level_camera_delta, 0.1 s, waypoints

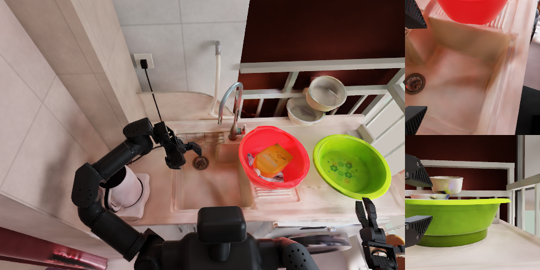R 723 1038 327, 11 0 99, 0 100 0, 47. L -66 938 483, 43 90 4, -84 42 -34, 108. Camera 1366, -1 83 56, 100 2 0

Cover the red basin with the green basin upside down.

R499498526500499501463 L500500500499500500499
